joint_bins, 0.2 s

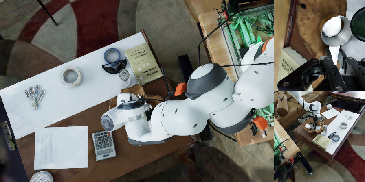R joints 30 87 -26 -74 25 121 56, 478 8 47, -51 -27 -81, 68 45 -58, 18. Camera 548 186 1271, -4 -20 -98, -98 21 0

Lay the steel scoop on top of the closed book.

132 118 125 115 129 129 125 1
